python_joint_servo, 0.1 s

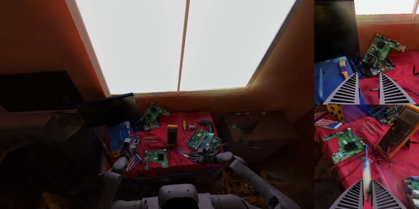R joints -86 -69 8 -122 36 -25 33, 385 -183 95, 36 60 -71, 86 -52 -1, 17. L joints 77 29 -11 -144 -40 53 10, 519 234 219, 86 -17 -49, -20 -98 0, 42. Camera -58 60 1324, 63 -1 -78, -6 -100 -3
right.servo_j([-1.498, -1.209, 0.131, -2.133, 0.626, -0.435, 0.570])
right.gripper.move(0.017)
left.servo_j([1.349, 0.512, -0.200, -2.510, -0.695, 0.922, 0.182])
left.gripper.move(0.042)

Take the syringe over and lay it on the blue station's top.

right.servo_j([-1.140, -1.251, -0.131, -2.158, 0.615, -0.491, 0.678])
right.gripper.move(0.000)
left.servo_j([1.437, 0.686, -0.309, -2.451, -0.707, 0.797, -0.133])
left.gripper.move(0.044)
